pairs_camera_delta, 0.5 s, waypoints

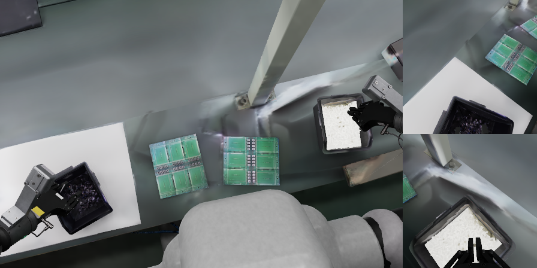R 398 -59 1022, -46 -17 87, 59 -79 16, 3. L -324 140 952, 34 -29 89, 80 59 -11, 34. Camera 1093, 0 -20 -98

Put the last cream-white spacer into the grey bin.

R: position x=-1 y=+6 z=+35 grip=-3 | L: position x=+0 y=+0 z=+0 rotation rx=+0.0 ry=-0.1 rz=+0.0 grip=+1
